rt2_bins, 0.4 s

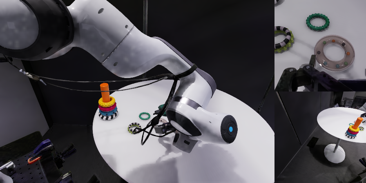R 633 -205 33, 29 75 -60, 94 -33 4, 88. Camera 190 -492 494, 60 64 -48, 72 -69 -2

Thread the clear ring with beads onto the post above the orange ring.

0 128 128 128 128 129 128 0
